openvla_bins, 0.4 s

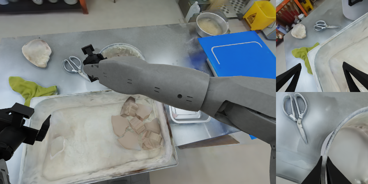R -180 -99 618, -24 -9 97, 87 -47 17, 8. L -358 74 451, -9 -49 87, 84 43 33, 89. Camera 663, 8 -38 -92

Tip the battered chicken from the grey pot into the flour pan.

127 131 136 129 130 128 0 128 128 128 128 128 128 252
